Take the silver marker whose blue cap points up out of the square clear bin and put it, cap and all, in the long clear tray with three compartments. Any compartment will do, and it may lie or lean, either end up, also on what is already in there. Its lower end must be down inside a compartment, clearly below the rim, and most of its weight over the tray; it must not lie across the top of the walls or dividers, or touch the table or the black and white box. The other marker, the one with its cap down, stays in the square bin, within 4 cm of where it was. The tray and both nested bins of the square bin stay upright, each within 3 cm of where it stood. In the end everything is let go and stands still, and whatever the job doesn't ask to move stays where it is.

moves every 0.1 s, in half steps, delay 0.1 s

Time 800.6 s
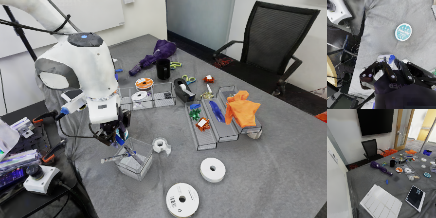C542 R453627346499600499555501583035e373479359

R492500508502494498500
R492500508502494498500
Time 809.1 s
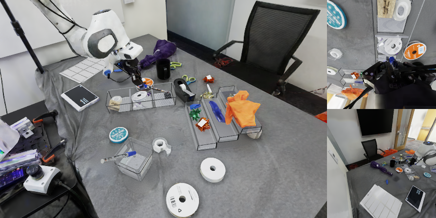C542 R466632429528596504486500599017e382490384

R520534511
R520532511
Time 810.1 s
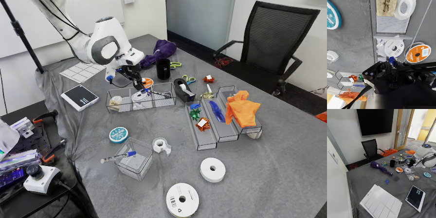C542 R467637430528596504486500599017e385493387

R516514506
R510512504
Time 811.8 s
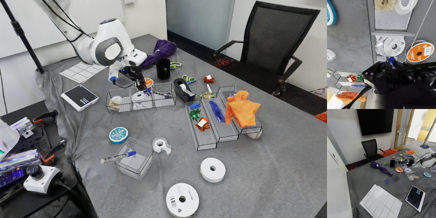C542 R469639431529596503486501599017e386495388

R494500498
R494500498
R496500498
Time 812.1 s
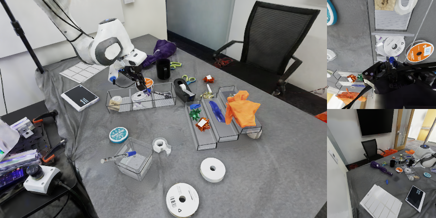C542 R469639431528596503486501599017e386495388

hold
hold
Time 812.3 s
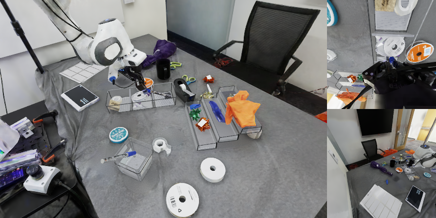C542 R469639431528596503486501599017e386495388

R500500500500500502527
R500500500500500502527
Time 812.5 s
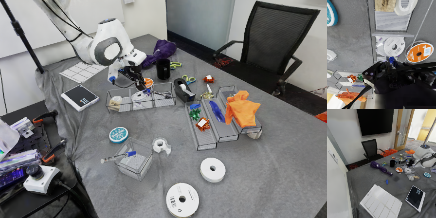C542 R469639431528596503486501599017e386495388

R500500500500500502527
R500500500500500502518
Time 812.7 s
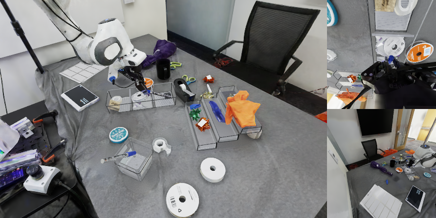C542 R469639431528596503486501599030e386495388

R500502500500500502509
hold
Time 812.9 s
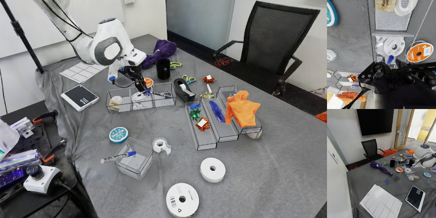C542 R469639431528596503486501599044e386495388

hold
hold
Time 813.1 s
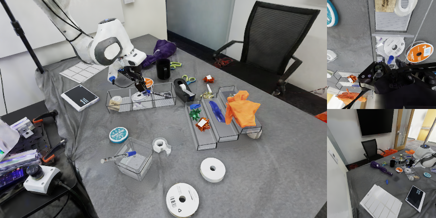C542 R468639431528596503487501599044e386495388

hold
hold
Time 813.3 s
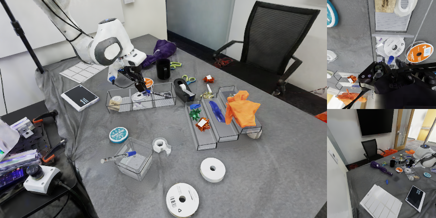C542 R468639430528596503487500599044e386495387

hold
hold
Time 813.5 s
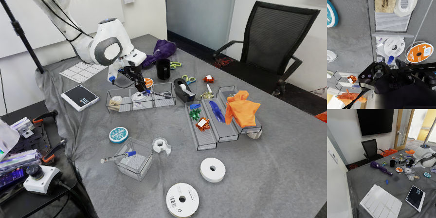C542 R468639431528596503487500599044e386495387

R500472500
R494444500
R488404498500500500522
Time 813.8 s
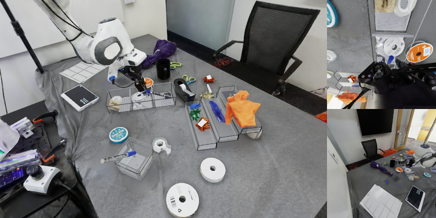C542 R468638431527596503487500599044e386494387

R480372495500500500522
R472370491500500500540
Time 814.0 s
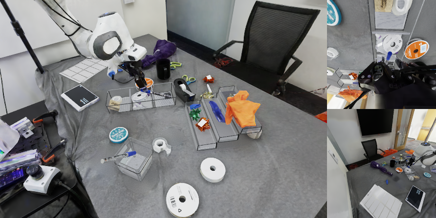C542 R469632432528596503487500599052e383491385

R466380487500498500532
R468424485500498500522
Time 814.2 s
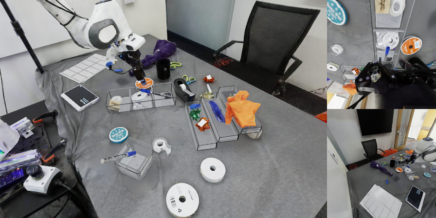C542 R468619432528596503487501599076e377485381

R474464485500498500512
R480494487
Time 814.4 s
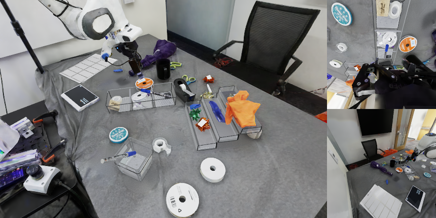C542 R467614432528596503487501599087e374483379

R486508490
R490510494
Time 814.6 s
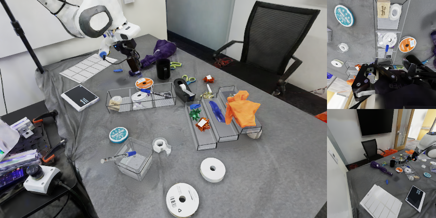C542 R466613431528596503487501599088e372482378

R494506496
R498504498
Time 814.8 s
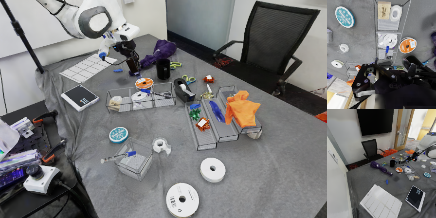C542 R465614430528596503487501599088e372482378

hold
hold
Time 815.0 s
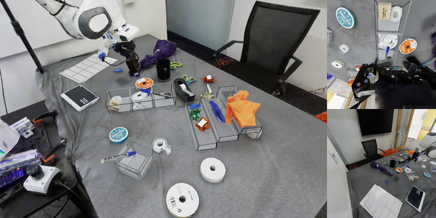C542 R465615430527596502486501599088e372482378

hold
hold
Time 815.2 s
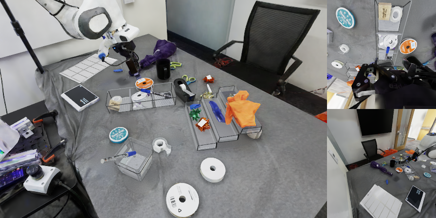C542 R465615430527596503486501599088e372482378

hold
hold
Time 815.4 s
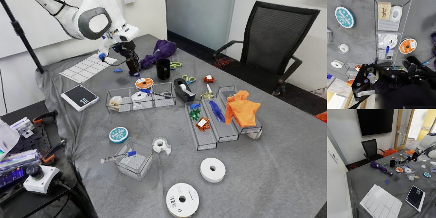C542 R465614430528596503486501599088e372482378

hold
hold
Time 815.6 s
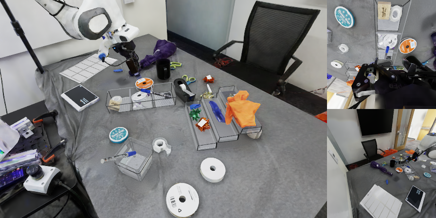C542 R465614430528596503486500599088e372482378

hold
hold
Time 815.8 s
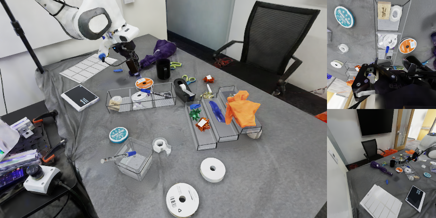C542 R465614430528596503486500599088e372482378

hold
hold
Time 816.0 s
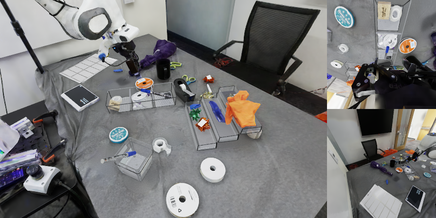C542 R465614430528596503486500599088e372482378

hold
hold
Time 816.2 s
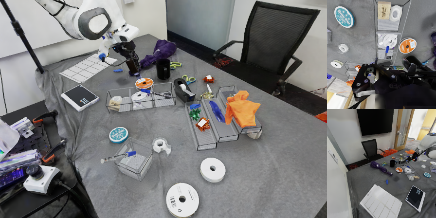C542 R465614430528596503486500599088e372482378

hold
hold
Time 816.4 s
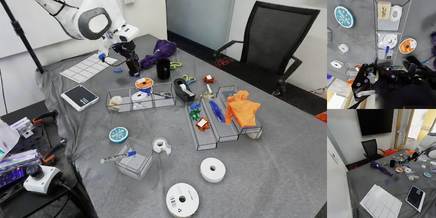C542 R465614430528596503486500599088e372482378

hold
hold
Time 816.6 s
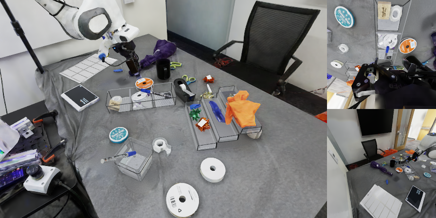C542 R465614430528596503486500599088e372482378

done
